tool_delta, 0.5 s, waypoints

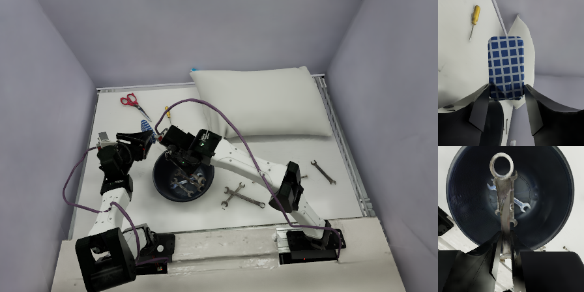R -117 797 334, -39 89 24, 58 4 81, 13. L -270 791 457, 14 26 95, 22 -95 23, 52. Camera 969, -1 88 47, 100 1 0

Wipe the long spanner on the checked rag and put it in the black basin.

R478497564500487494487 L520513506497505503459
